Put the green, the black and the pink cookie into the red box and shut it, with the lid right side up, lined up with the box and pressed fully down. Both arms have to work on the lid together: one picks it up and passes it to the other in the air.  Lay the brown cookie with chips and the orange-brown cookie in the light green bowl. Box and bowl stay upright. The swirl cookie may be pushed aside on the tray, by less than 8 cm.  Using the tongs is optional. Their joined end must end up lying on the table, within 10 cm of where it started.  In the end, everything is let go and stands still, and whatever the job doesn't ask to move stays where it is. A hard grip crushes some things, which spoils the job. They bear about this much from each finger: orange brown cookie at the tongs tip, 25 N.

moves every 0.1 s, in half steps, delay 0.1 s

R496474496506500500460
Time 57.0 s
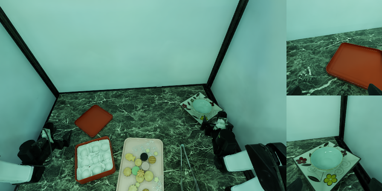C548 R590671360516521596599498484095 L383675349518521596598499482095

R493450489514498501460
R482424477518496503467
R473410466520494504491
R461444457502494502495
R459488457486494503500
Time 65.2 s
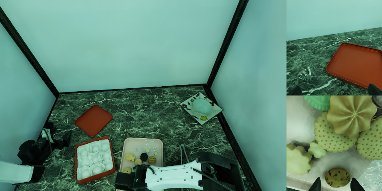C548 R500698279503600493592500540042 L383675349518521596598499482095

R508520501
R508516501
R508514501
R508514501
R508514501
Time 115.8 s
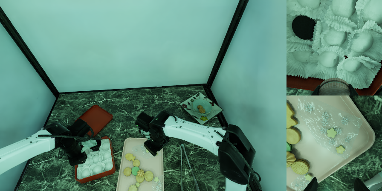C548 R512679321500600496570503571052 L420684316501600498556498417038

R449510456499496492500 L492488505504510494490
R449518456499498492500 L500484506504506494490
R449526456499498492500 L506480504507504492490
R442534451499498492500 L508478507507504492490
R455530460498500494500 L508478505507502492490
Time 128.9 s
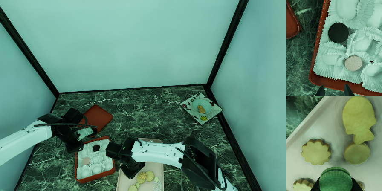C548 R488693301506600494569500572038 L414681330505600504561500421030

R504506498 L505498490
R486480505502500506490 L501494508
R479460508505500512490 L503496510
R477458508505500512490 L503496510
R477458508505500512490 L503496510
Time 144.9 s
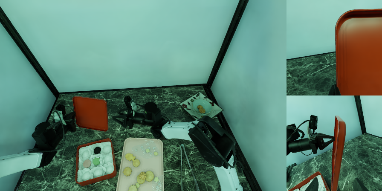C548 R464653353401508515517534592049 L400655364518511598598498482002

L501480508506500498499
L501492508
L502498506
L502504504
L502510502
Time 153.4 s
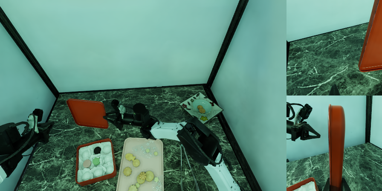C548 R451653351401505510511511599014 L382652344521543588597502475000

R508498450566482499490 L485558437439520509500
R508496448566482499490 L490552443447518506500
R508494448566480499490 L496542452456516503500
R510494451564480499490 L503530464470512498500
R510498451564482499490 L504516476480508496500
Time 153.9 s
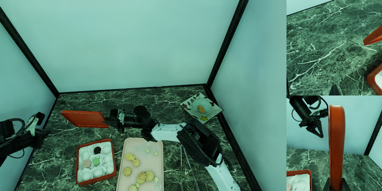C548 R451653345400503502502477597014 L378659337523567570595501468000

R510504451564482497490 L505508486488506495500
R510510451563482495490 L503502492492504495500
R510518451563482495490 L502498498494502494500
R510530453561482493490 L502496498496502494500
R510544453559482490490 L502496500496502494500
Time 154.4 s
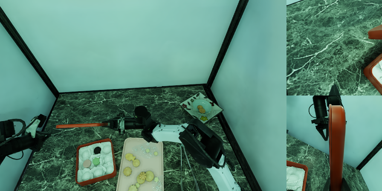C548 R452651339400502495494443582014 L379661335524571566594499466000

R510554453557482488490
R510560453555482488490
R512558451557482490490
R512558451557482490490
R514556451557482490490
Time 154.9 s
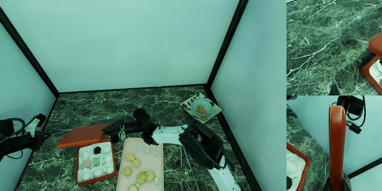C548 R452656333401507488488419557014 L379660335527572564594496465000

R514556453557482490490
R514556453557482490490
R514558453555482490490
R515560455549482490490
R515554461539484489490
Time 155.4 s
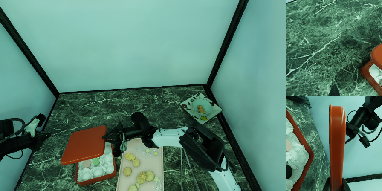C548 R452661327402512484484404525014 L379661335527572564594496465000

R517550467533486488490
R516544471525488490490
R516542471523488490490
R514542473519490489490
R514538475513490489490
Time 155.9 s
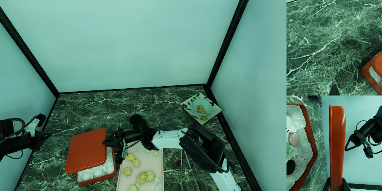C548 R453664324403517482483402504014 L379661335527572564594496465000

R514538477511492489490
R516538479511492489490
R515534481509494489490
R515530483505494488490
R513526485501496490490
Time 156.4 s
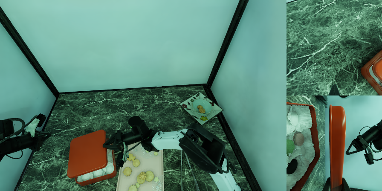C548 R453667322404519481482402494014 L379661335527572564594496465000

R513524489497496490490
R513524489497498490490
R513524489497498490490
R511524489497498490490
R509516493496498494490
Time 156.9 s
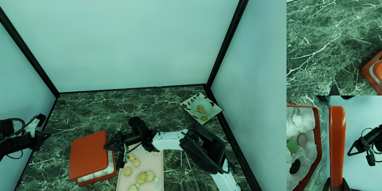C548 R454668321404521480480402493014 L379660335527572564594496465000

R504510496
R502504498
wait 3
R496502498
R494508498
R490520497502496500490
R486530497
R486540499
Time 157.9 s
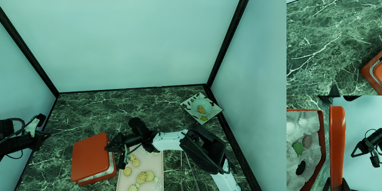C548 R454670320405523479477403494014 L379660335527571565594496465000

R486548499
R490550503500496502490
R494546506
R498536506499496508490
R503532510499498508490
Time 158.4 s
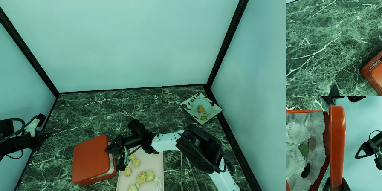C548 R454674319405524478477403494014 L379660335527571565594496465000

R507536511497498510490
R509544509495500508490
R511552511493500510490
R511552513491502509490
R509546513491502509490
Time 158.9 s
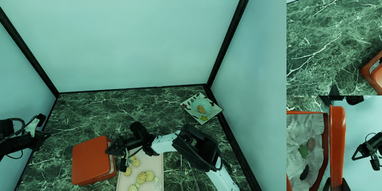C548 R454676319404517477484402491014 L379660335527571565594496465000

R509540513491502509490
R507536511491500509490
R509538511491502509490
R509540511489502507490
R509540511490502505490
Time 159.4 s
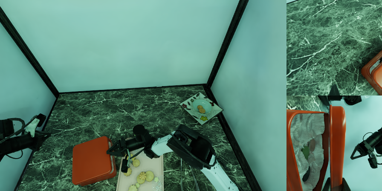C548 R455679319403511476491401493014 L379660335527571565594497465000

R507534511492502503490
R507530513492502501490
R507530513494502498490
R507532513492502497490
R507536513492504495490
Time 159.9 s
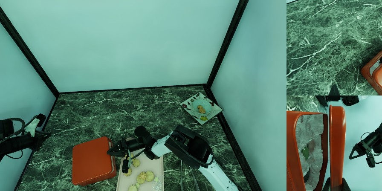C548 R455680319403507475494400494014 L379660335527571565594497465000

R505534512492504495490
R505532510494504496490
R503520508
R500506504
R500504502
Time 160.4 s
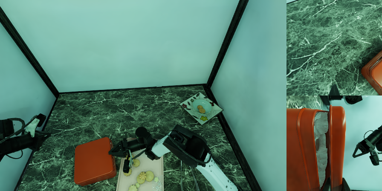C548 R456684320403508476493400496014 L379660335527571565594497465000

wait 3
R498500502
hold
R498502502
R496504502
R496504502
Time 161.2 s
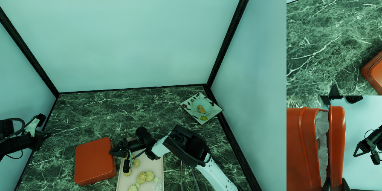C548 R456684320403508477493400497014 L379660335527571565594497465000

R496506502
R496502500
hold
R496498500
R496498502
R496498500
R496498500
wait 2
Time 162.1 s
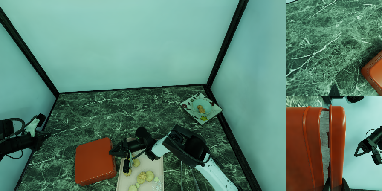C548 R456685321403508477492400497014 L379660335527571565594497465000

hold
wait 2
R500496500500500500514
R500496502500500500510
R500494502500500500509 L512504495496502504500
R502504498 L527506490492504505500
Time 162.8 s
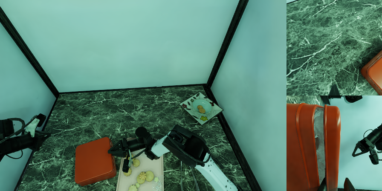C548 R455684321403507477494400496024 L379660335527571565594497465000

R506498498 L554512480485508509500
R508496499 L579514470477512512500
R508494501 L577514466475510512500
R514486501500500500500 L571516463473508514500
R522478504 L567520461471506514500
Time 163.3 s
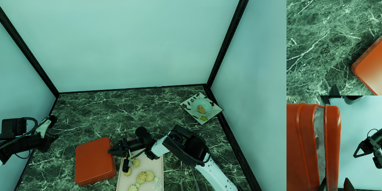C548 R455684321403507477494400496023 L391662333527578557590500457000

R526470506502500502500 L571524459469506516500
R537456509 L573528457467506517500
R545440511504498504500 L571532457466504519500
R549426510506498506500 L567530457466504519500
R554414508507496509540 L565534457468504520500
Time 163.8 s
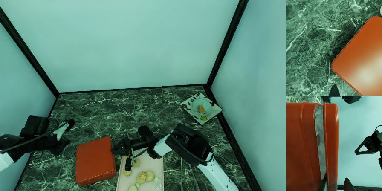C548 R459682323403507479493400497023 L408664328525588541585501447000

R560414507508496507540 L565540459468504520500
R562424503506494504540 L561542459470504520500
R558442500502494500533 L555544462473502518500
R550458498498494498526 L543540467477502516500
R543472493496494496511 L534536473481500515500
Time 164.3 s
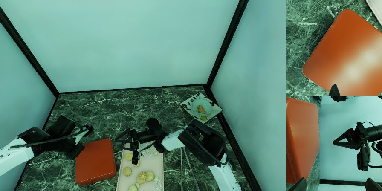C548 R468669327402504480497400494088 L423671322519595524581499441000

R537480491496494494500 L526530476483500513500
R533480490496494494500 L522524478487500511500
R529480490498494496500 L516520479489500509500
R527484490498496496500 L511516481489502509500
R525488490498496496500 L511516483491502509500
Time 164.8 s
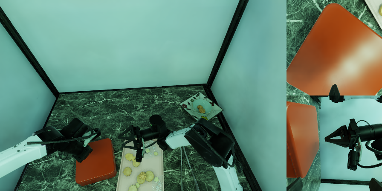C548 R472667328402506479495400496094 L428676320516597518580498440000

R525490490496496496500 L511516483491502509500
R525486492 L512516479491502509500
R525486492 L511516481491502507500
R523486492 L507512485491502507500
R519486489 L501508486493502508500
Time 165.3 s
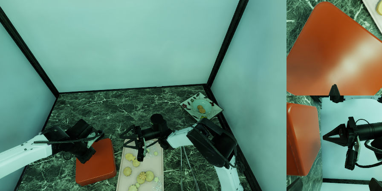C548 R474667328403507479493400497094 L431678319514598515579498439000

R517486487 L499506486494502506500
R517486487 L497504486496502506500
R517486487 L497506484494502506500
R513486491 L497506486495502508500
R506490494 L497504486496500506500
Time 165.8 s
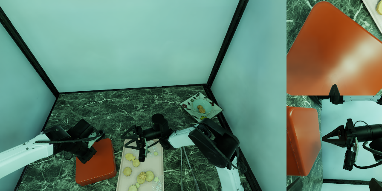C548 R475665327403508478493400497094 L431679319514598514579498439000

R502500496 L497504490496500506500
R502506498 L496502496
R500506500
hold
hold
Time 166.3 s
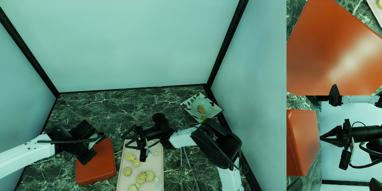C548 R476665327403507477493400497094 L431679318511599511579498439000

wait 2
L500506502
L502514502
L502530504
L502546506
L500554504
L496558500
L496546500
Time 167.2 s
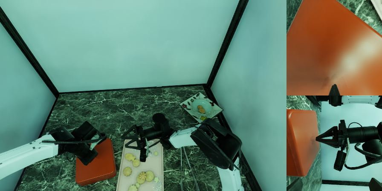C548 R476665327403507477493400497094 L432684318511599511579498439000

L498536502
L496524502
L496520500
L494520498
L492520495
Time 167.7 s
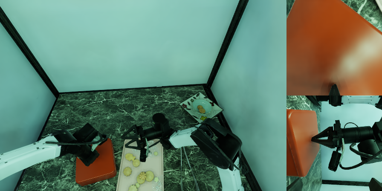C548 R476665327403507477493400497094 L432687319511599512579498439000

L492508495
L490496493
L487466491498500500540
L483436491498500500540
L471406486500500500540
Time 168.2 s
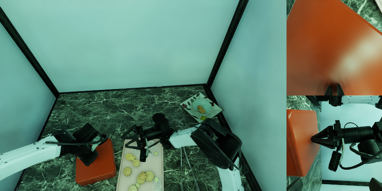C548 R476665327403507477493400497094 L432686318511599511579498439024

L465384485502500498540
L459400481502502498540
L458426477498502502534
L467462479496502504515
L477482484494502504507
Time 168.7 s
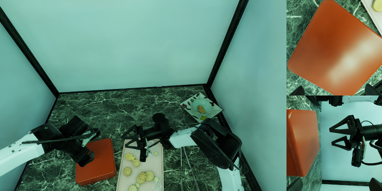C548 R476665327403507477493400497094 L428670317512598514580499439090

L486488493
L490488497
L494486502
L496486502
L498486502
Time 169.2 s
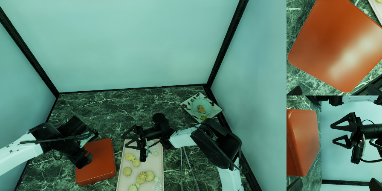C548 R476665327403507477493400497094 L426669315510599511579499439094

L500490500
L500494500
hold
hold
hold
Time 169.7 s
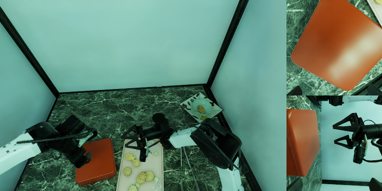C548 R476665327403508477493400497094 L425668316511599512579499439094

hold
hold
hold
hold
hold
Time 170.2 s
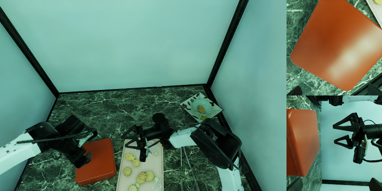C548 R476665327403508477493400497094 L425668315511599512579498439094

hold
hold
hold
hold
hold
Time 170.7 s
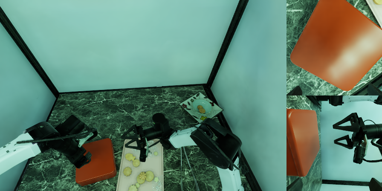C548 R476665327403508477493400497094 L425668315511599512579498439094

hold
hold
hold
hold
hold
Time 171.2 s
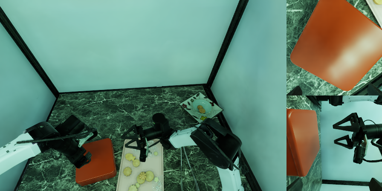C548 R476665327403508477493400497094 L425668315511599512579498439094

done
